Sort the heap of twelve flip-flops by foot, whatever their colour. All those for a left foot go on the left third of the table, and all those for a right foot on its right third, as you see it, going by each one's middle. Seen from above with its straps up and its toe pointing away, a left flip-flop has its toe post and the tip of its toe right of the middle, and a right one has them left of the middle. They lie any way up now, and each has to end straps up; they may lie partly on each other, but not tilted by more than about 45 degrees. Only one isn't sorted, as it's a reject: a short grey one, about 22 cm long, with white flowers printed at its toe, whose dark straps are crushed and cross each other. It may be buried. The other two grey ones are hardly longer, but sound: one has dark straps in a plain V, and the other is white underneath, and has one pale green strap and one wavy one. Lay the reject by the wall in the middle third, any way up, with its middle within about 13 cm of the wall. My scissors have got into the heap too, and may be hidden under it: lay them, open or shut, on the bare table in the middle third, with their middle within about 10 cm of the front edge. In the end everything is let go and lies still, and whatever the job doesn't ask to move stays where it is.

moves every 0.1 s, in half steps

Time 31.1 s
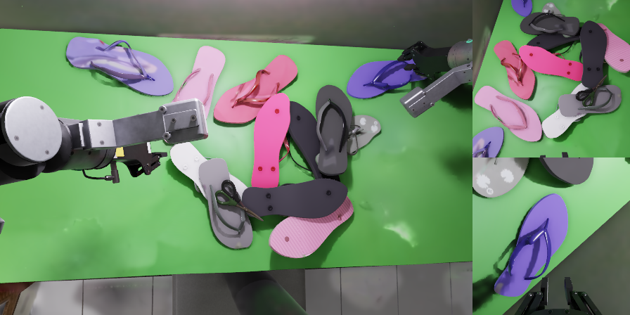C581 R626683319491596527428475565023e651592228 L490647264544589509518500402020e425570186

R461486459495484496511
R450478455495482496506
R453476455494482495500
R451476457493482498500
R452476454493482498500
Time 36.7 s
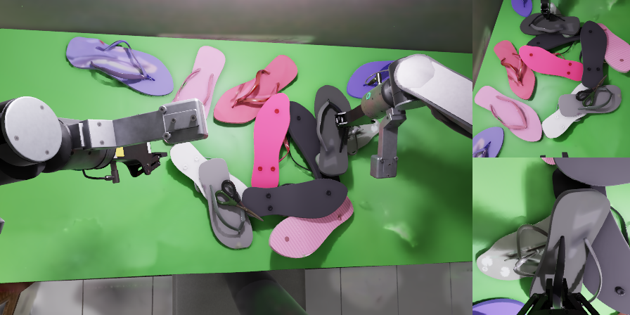C581 R593695283502600492400502494009e637586239 L490646264544589509518500402020e425570186

R502486499
R502470499
R500442503
R499420506
R500444510
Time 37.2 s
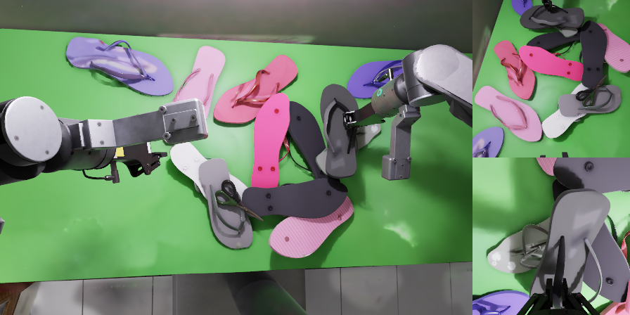C581 R593684282502600491400502495009e640581238 L490646264544589509518500402020e425570186

R500478510
R501496502
hold
hold
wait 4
R526490508503510500492
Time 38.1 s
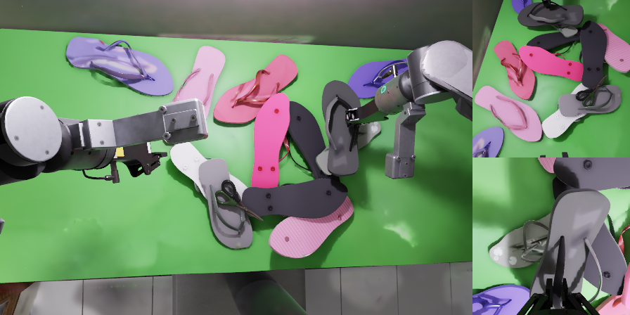C581 R594682282502600492400501495009e641579238 L490646264544589509518500402020e425570186

R553482517506520501492
R567476522508524501492
R566476520508524501492
R566482520507526502492
R567486522507526502492
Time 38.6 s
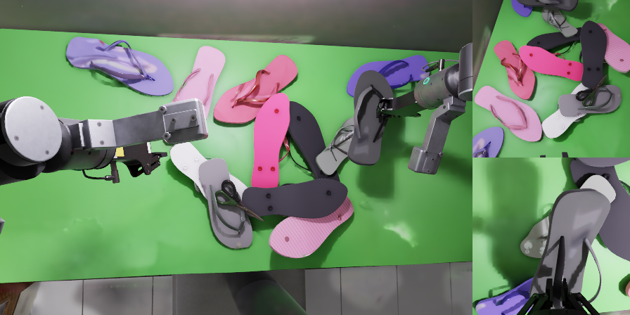C581 R610678287500600498401501517009e651576231 L490646264544589509518500402020e425570186

R567492522508524501492
R566496523508524501492
R567500522508526501492
R568504523508526501492
R570508522508526501492
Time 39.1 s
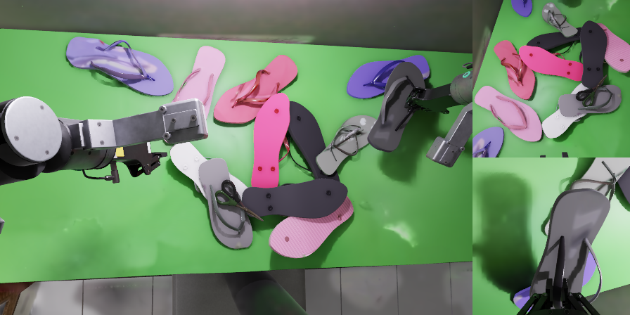C581 R627677293500600505407498538009e658576225 L490646264544589509518500402020e425570186

R569510520507526502492
R570512519507524502492
R569512520508524501492e515518481
R570514519508526501492e514520482
R567516519507526502492
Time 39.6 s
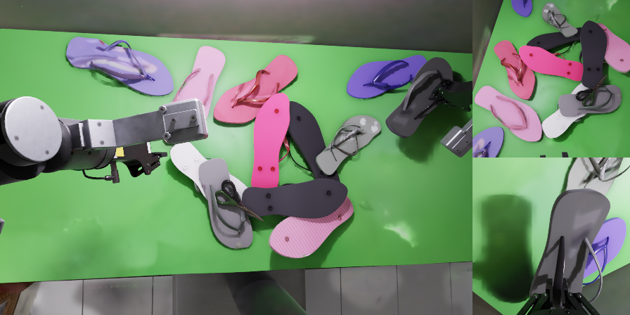C581 R645680298500599513418493557009e662579221 L490646264544589509518500402020e425570186

R569514518507526502492
R567512519508526501492
R570514519508524501492
R567514519507524502492
R569518518506526501492
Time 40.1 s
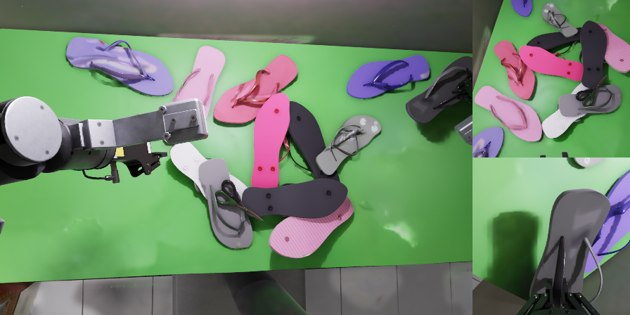C581 R663683303502598519433487573009e662582220 L490646264544589509518500402021e425570186

R566520520507526500492
R557530519508524501492
R553540517508524501492
R537556509506524501492
R519566505506524501492
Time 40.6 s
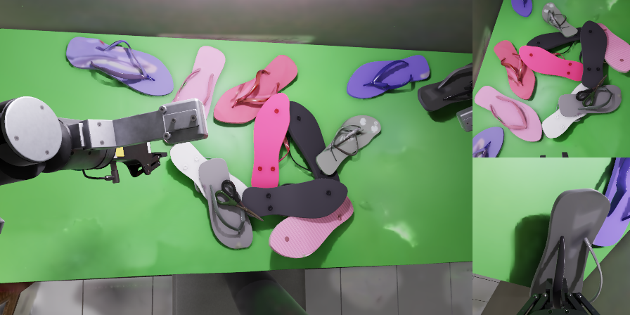C581 R676692307507596526451481585009e659588222 L490646264544589509518500402021e425570186

R504562499504516502492
R498550497503508500492
R499538498
R494532499
R496520501498500501514
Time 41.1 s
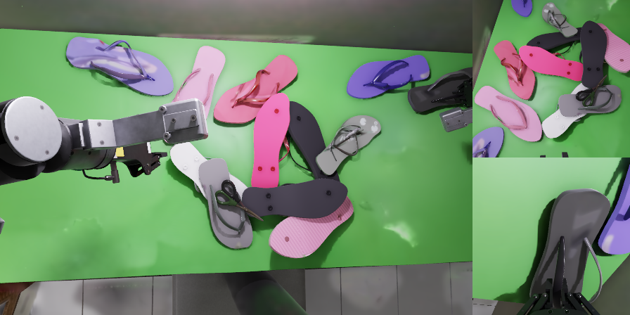C581 R677702307508596527456479588010e654595224 L490646264544589509518500402021e425570186

R496508501498500501514
R497502502501500502510e500508497
R496502501
R496504498
R498504497
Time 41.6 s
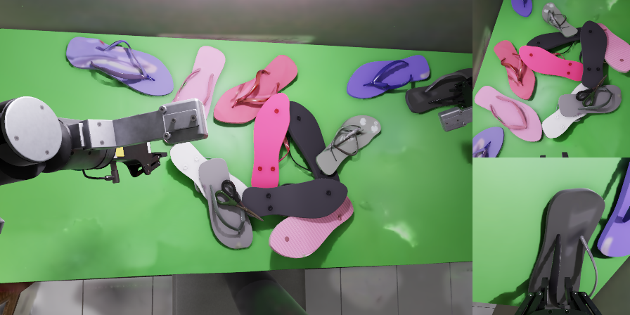C581 R676702307508596527457479588021e654596224 L490646264544589509518500402021e425570186

R499502498
hold
hold
R498458491
R495418481
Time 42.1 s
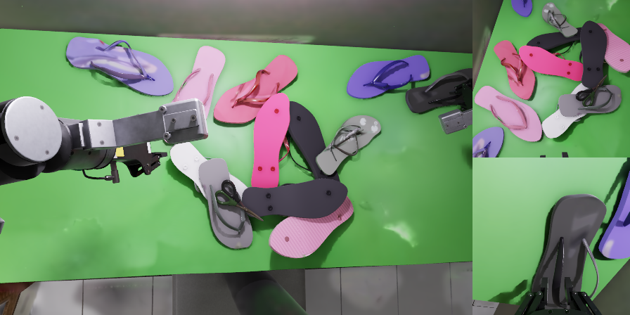C581 R675699305508596526456480588021e657593222 L490646264544589509518500402021e425570186

R498390491
R499388498
R498430507
R499474508
hold
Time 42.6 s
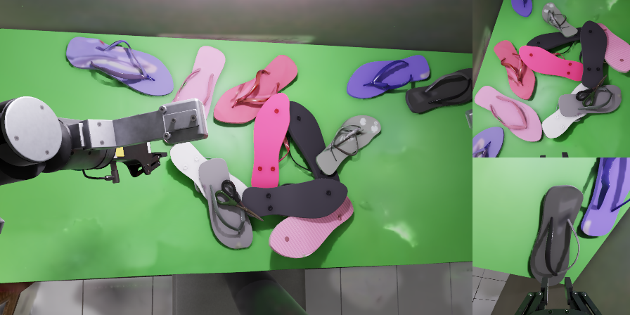C581 R675682304507596527456479587021e666583215 L490646264544589509518500402021e425571186

hold
hold
R479486489498504504500 L519516485503508500511
R454474477495508509500 L540530469506514501511
R443464478497508512500 L547540456504516502507
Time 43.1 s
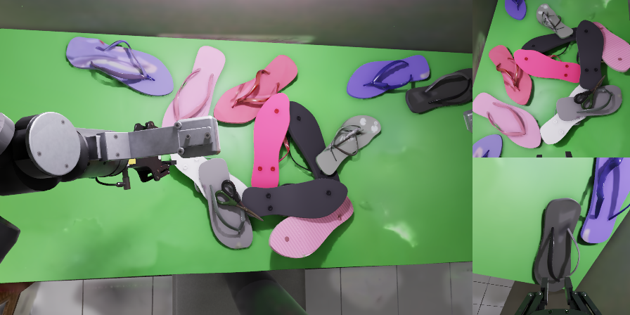C581 R669679301505597524461480590021e667582212 L495650261545589509513504401030e425571186

R444464480497506512500 L546542455504518502500
R446464476497506512500 L547542456504518502500
R446464479497508512500 L547544456502518503500
R446464479497508512500 L547544456504518502500
R446462479497506512500 L547544456504518502500
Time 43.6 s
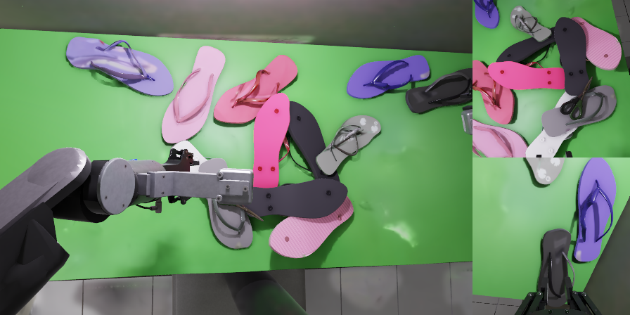C581 R655671294495598520470480593021e671579207 L507660252544590508498510401031e426572189

R447462477497506512500 L544544456502518503500
R447462477497508512500 L544542459504518502500
R447462477496508511500 L534532466504518502500
R447460477496506511500 L524524472504518502500
R447460477497506512500 L520520480504518502500
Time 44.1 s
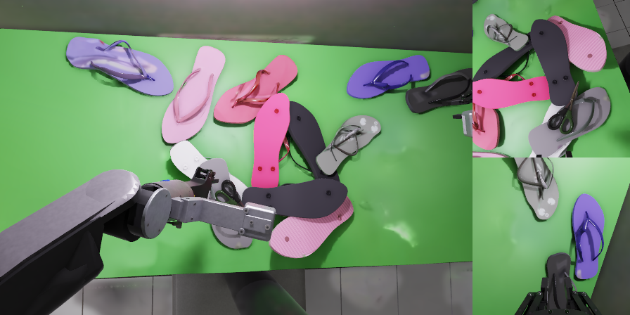C581 R641662287486598516479481596021e673577203 L515667245543590506482515403031e428573195

R449460479497508512500 L519522478504518502500
R449460479497508512500 L518522481504516502500e505514514
R449460479497506512500 L520520480504516502500e505516514
R454464480497506512500 L521518481504518502500
R457466480497508512500 L521518481506518501500
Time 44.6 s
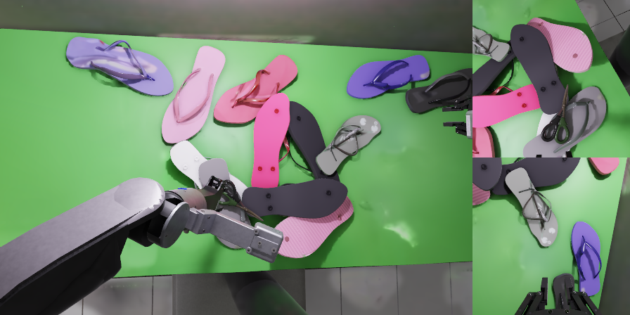C581 R628653281475596513488483598021e674575200 L519672241542591505467520408031e429576200

R466474486494508512500 L519520483507516502500
R475480491496508511500 L517522479504516502500
R480484493496508511500 L518522481504518502500
R478484491497508512500 L518524484505518504500
R480484493497508512500 L516524485505518504500
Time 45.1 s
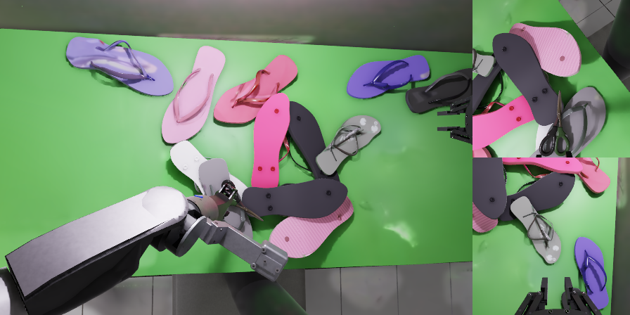C581 R621648278466593511497487599021e675575198 L524677238541591504453525415031e432577205

R481484492496508511500 L515524483504516502500
R480486490496508511500 L515526486504516502500
R478486491495508514500 L515528486504518502500
R480488490495508514500 L515526486504512502500
R480488490496508511500 L515526486
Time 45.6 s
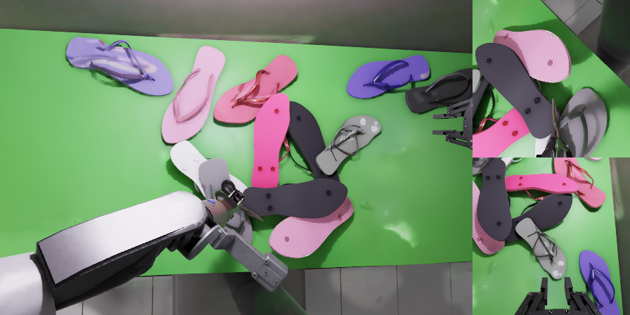C581 R615645276456589509505492600021e675575196 L528683236540592504443528423031e435579211

R479490489496508511500 L507518490
R477490490496508511500 L501508494
R479492489496508511500 L499504496
R477492490496508511500 L500502497
R488496494498506507500
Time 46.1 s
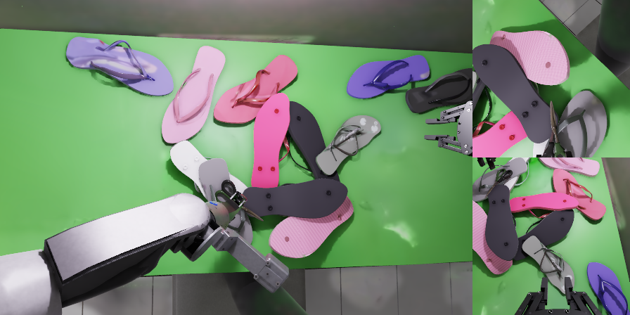C581 R609642273448585509513497599021e676575194 L528684235540592503443528423031e436580212

R489498496498504507500
R487498493496504508500
R487500493498504507500
R492500496
R492500496
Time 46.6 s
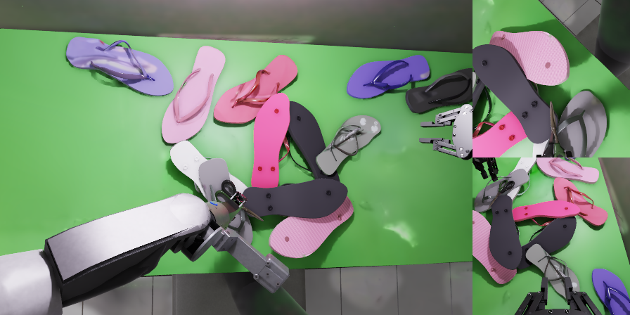C581 R606642272444582509516499599021e676575193 L528684235540592503442527423031e436580212

R489500496
R488500494498502501500
R488500494
R493500498
hold
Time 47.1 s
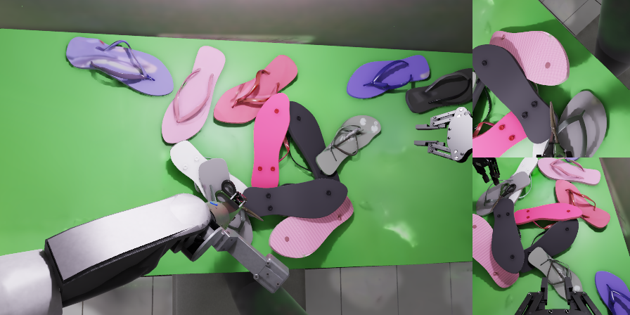C581 R604642270444582509516500599021e676575193 L528684235540592503442527423031e436581212

hold
hold
L505526504500500503500
L509546505502498506500
L510542503
L510534500502500503500
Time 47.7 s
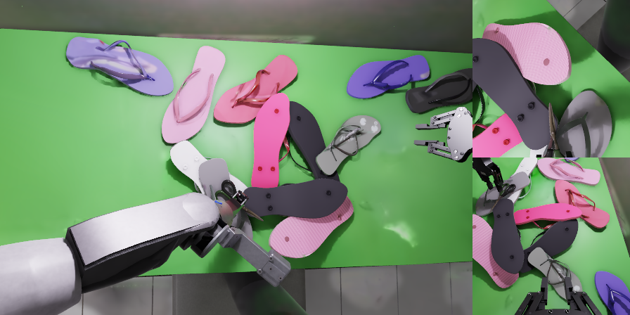C581 R604642271444582509516500599021e676575193 L530691236537593505442527423031e440584216

L508530504504498505500
L510526500
L507520500501500502500
L505516504
L507514502
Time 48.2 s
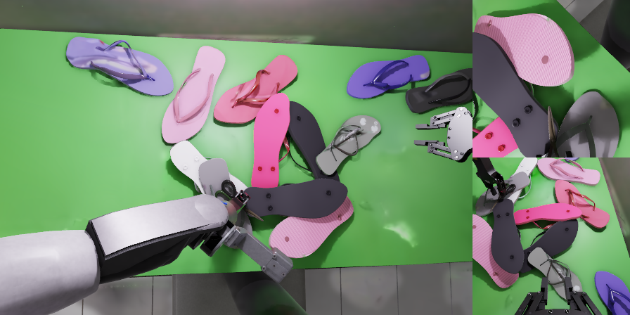C581 R604642271444582509517500599021e676575193 L531697236534594506442526423031e443588220

L504510502
L504506502
L505508504
L505508504
L505508504
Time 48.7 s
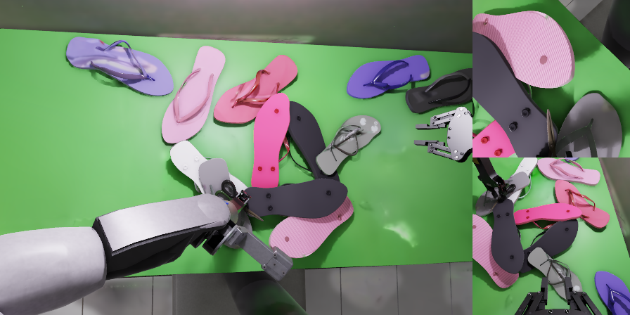C581 R604642271444582509517500599021e676575193 L532700236534594506442526423031e444589221

L502504503500498500494
L502500503500498500494
L502498503500500500487
L502498503500500500487
L502498503500500500487
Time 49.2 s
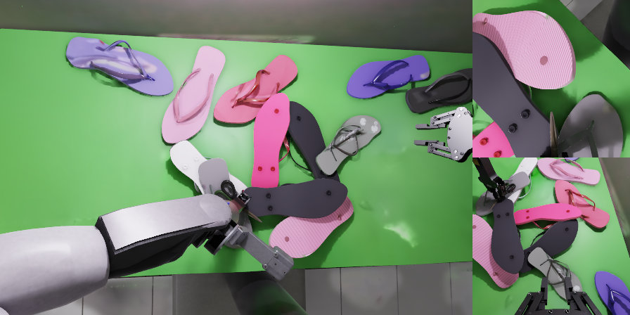C581 R604642271444582509517500599021e676575193 L533700236534594506442526423019e445590221

L501498504502500499489
L500498503502500499490e495504494
L500498503500500500494
L500500500500500500494
L502500499500500500494
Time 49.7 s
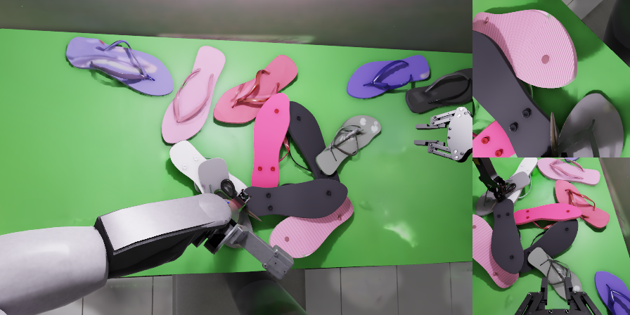C581 R604642271444582509517500599021e676575193 L533700236534594506442526423018e445590221

L500500500500500500504
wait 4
L506494501
L510488500
L521472501
L528456504
L522446506
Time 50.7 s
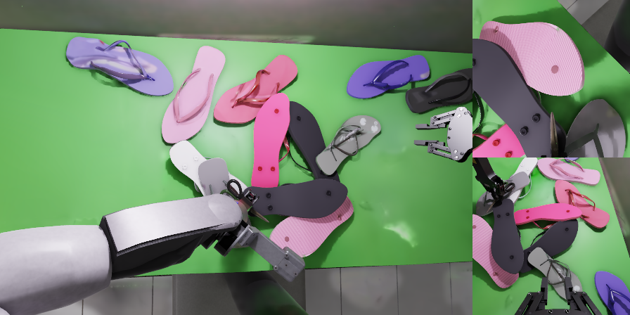C581 R604642271444582509517500599021e676575193 L536694236534594506442526423018e445589222

L511442504
L502442503
L502442503
L501464504
L501486504
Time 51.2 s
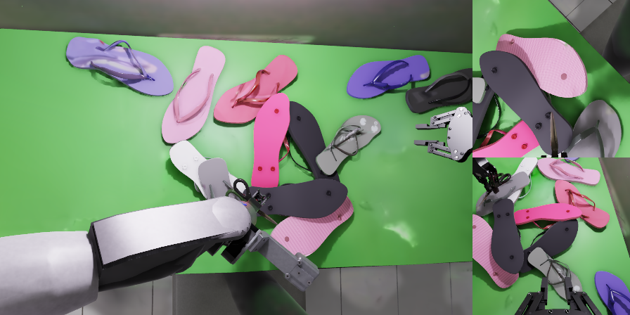C581 R604642271444582509517500599021e676575193 L537682236534594507442526423018e442583220

hold
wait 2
L479502483495504504500
L462502464493510508500
L453512455492514509500
L456518456492514509500
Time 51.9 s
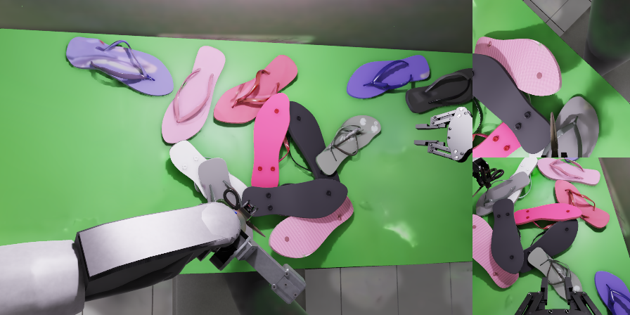C581 R604642271444582509517500599021e676575193 L530684230530595500435520426018e440581218

L454524460492512509500
L455526459492514509500
L455530459492514509500
L457532460492514509500e488512481
L457534460492512509500e490518480
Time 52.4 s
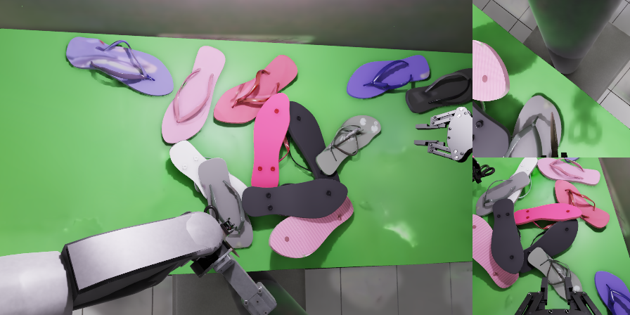C581 R604642271444582509517500599021e676575193 L519691220521597490425510435018e438581215

L461536459490512507500
L461540459492514509500
L461544462490512510500
L470550468490514510500e510534503
L477556477492514509500e516544508
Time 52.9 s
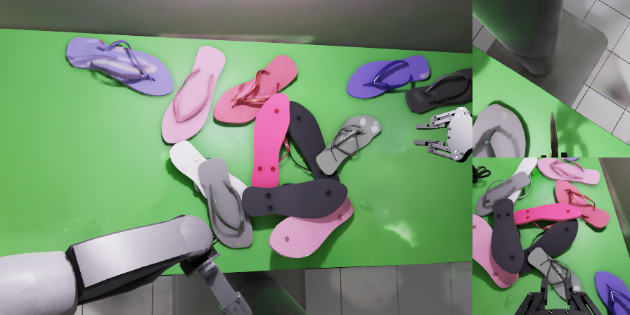C581 R604642271444582509517500599021e676575193 L510702211512597481417499444018e439586215

L493548485494508505500
L498538494497504502500
L502530499
L502528499
L502516499500502500522e501518494
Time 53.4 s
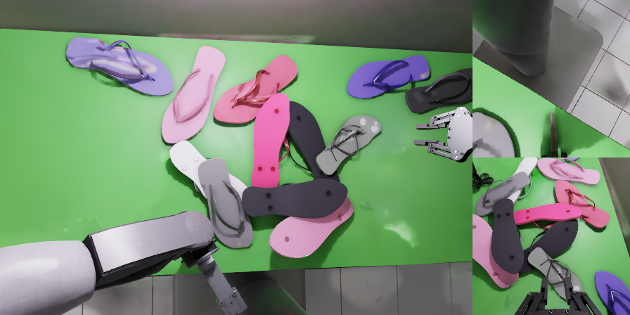C581 R604642271444582509517500599021e676575193 L509710210509597478416496446021e442592217

L502506499500502500522e498512491
L503500498499500498515
L499502498
hold
hold
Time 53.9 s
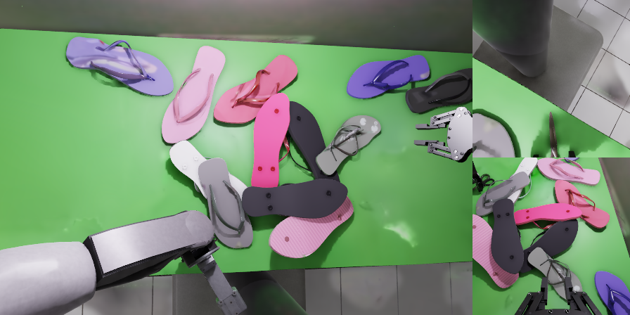C581 R604642271444582509517500599021e676575193 L509710210510597478416496447039e441592215

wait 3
L498458507
L495416516
L499396521
L501394517
L503436510
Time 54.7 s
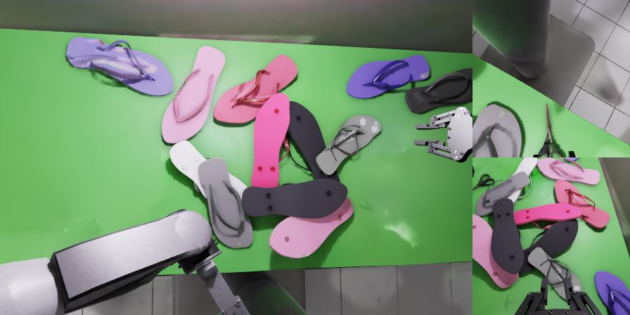C581 R604642271444582509517500599021e676575193 L508691212509597477416495447039e435583211

L505480509
hold
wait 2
L498494530506510501493
L495492559510520500493
L494490578513524497495
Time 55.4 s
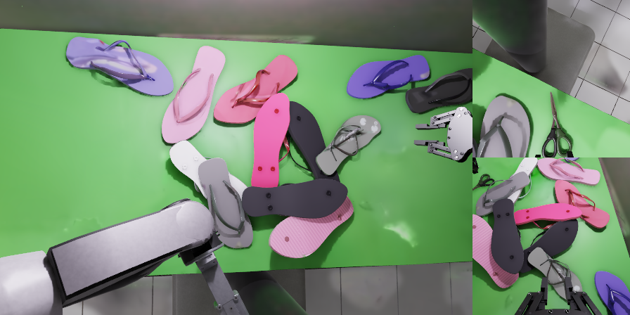C581 R604642271444582509517500599021e676575193 L508689219508598480411499455033e436581212

L494490578513524497500
L494490578514522499500
L494490578513524500500
L495490575512524499500
L494490578513524497500
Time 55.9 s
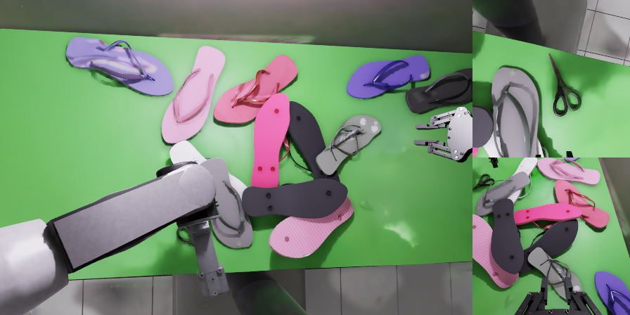C581 R604642271444582509517500599021e676575193 L506686238507599489403504476033e439578217

L494490578514524499500
L496488576514522499500
L497488575513522497500
L496488576513524497500
L495488575512524499500e509506511
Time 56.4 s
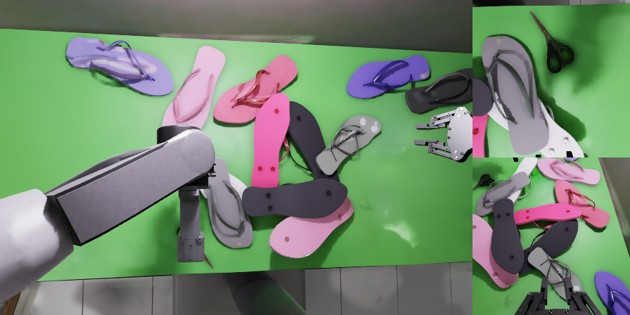C581 R604642271444582509517500599021e676575193 L505684256507600499400507499033e442576220

L496488574512522499500e510508510
L500494556513522497500
L499496541512524499500
L499498531510524497500
L500498533512522499500
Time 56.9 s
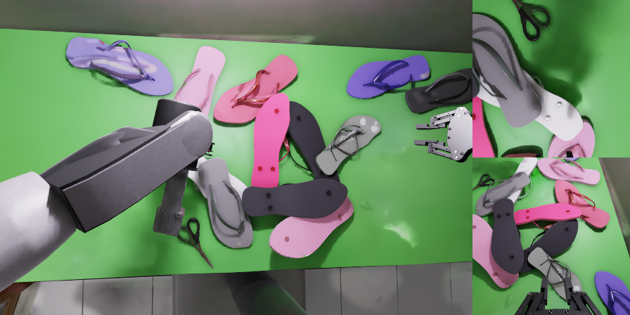C581 R604642271444582509517500599021e676575193 L504682269510599508403508522033e443577222

L499498528512522499500
L499498528510524497500
L499500528510524497500
L498502530512522499500
L498504527512522499500
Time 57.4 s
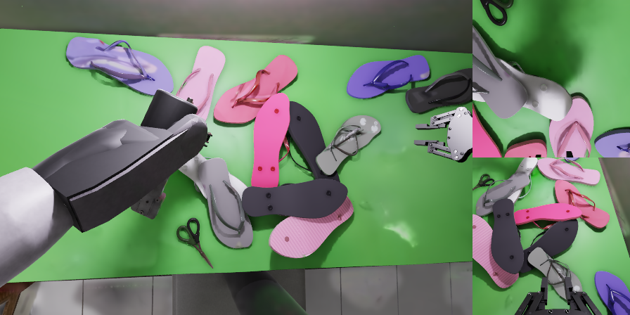C581 R604642271444582509517500599021e676575193 L504682277515598516410506544033e443577222

L498506527510522497500
L498510524509524498500
L497514522510524500500
L500518523512522499500
L499520521510522500500
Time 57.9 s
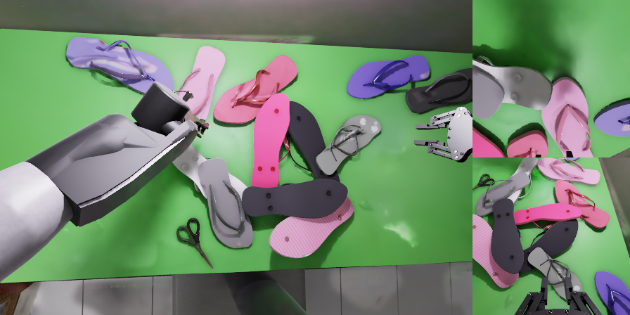C581 R604642271444582509517500599021e676575193 L504684284521595523422502563033e444578223

L498522514507522500500
L500518513507518500500e503512500
L499516508507514500500e500512500
L504510505503506498500
L498510504
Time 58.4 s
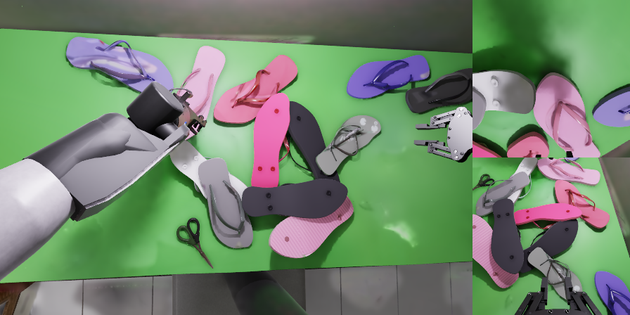C581 R604642271444582509517500599021e676575193 L504688287525594525430499572033e445579224

L499512506500502500500
L500512507
L499514508500504500500
L501510504
L499506498
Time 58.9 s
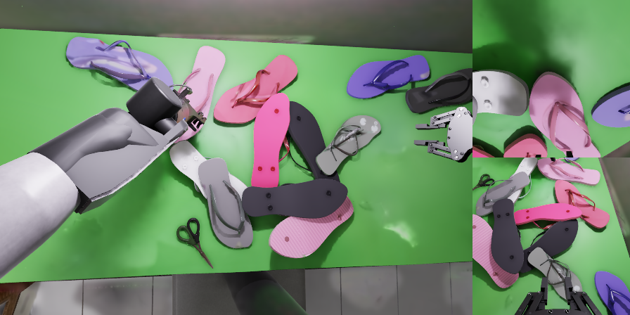C581 R604642271444582509517500599021e676575193 L504690289525593525432499573033e447580225

hold
hold
L506530505
L513556513498498501500
L512556509
L510542507
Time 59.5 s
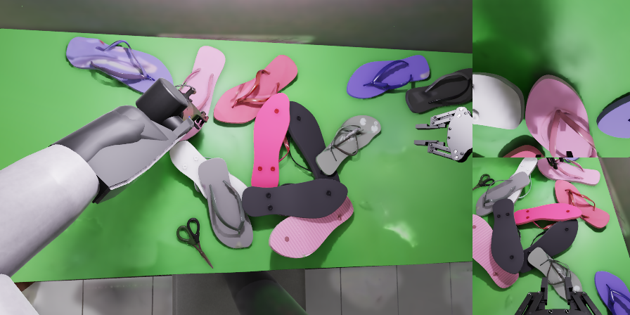C581 R604642271444582509517500599021e676575193 L506698291525594525431499573033e451585229

L509532505
L508526504497498500500
L507524502
L506524505
L507514502500500500467
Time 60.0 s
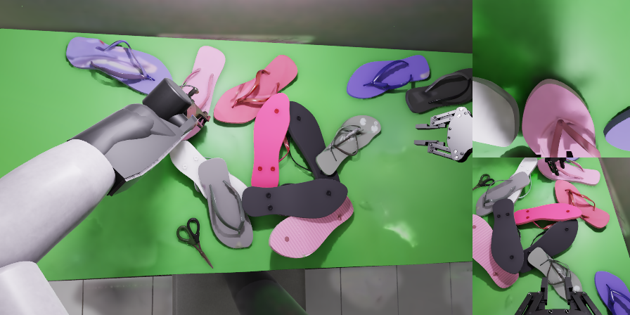C581 R604642271444582509517500599021e676575193 L508704293524594524431500572026e455589231

L503504500500500500467
L503500500500500500481
L503500500500500500492
L501500502500500500493
L500500500500500500493
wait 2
L500486500
L500470500
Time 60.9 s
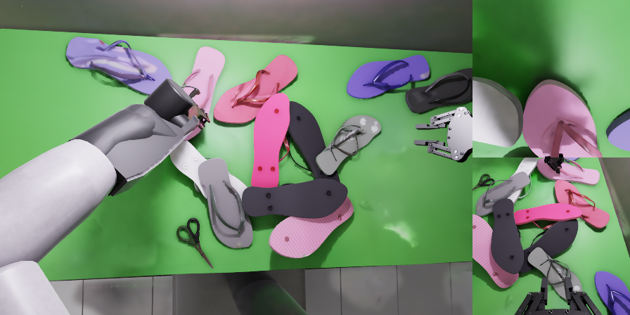C581 R604642271444582509517500599021e676575193 L508704292524594523431500572008e455588231

L501442504
L500422507
L502414509
L500414507
L502448506
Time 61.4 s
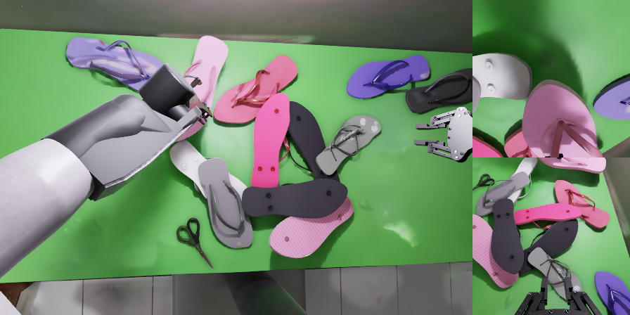C581 R604642271444582509517500599021e676575193 L508686292524594523431500572008e449579228

L500480507
hold
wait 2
L497470500
L494444499
L492430506502486499493
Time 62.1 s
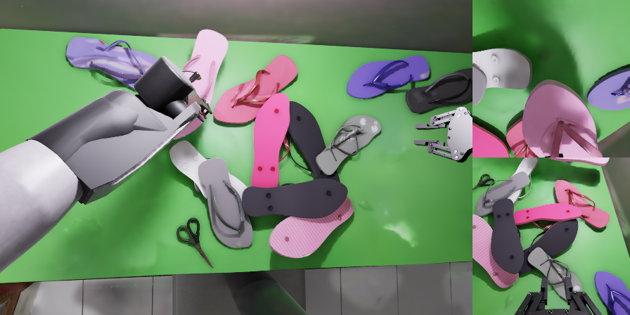C581 R604642271444582509517500599021e676575193 L507678292523594524429500570008e447576226

L494428505502472499493
L484430502503466500493
L478434501502466499493
L462448499502466499493
L447460500503464500493
